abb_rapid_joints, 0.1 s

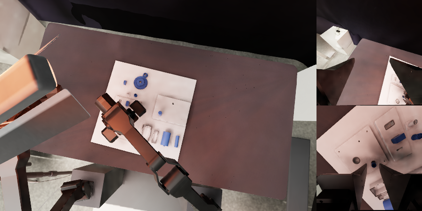R joints 51 134 116 -68 0 1, 294 115 47, 4 5 -100, 77 -63 0, 29. L joints 18 74 80 -45 1 -1, 352 362 302, 75 23 -63, 31 -95 2, 85. Camera 221 -38 965, 17 3 -98, 13 -99 -1
T_ROB_R: MoveAbsJ [51.2,133.9,116.0,-68.5,0.1,0.6], vmax, fine, tool0;
T_ROB_R: g_MoveTo 28.8;
T_ROB_L: MoveAbsJ [18.0,73.7,79.8,-45.1,0.9,-0.7], vmax, fine, tool0;
T_ROB_L: g_MoveTo 84.9;

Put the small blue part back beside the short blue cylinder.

T_ROB_R: MoveAbsJ [51.2,133.9,113.9,-66.2,0.1,0.5], vmax, fine, tool0;
T_ROB_R: g_MoveTo 29.5;
T_ROB_L: g_MoveTo 86.0;
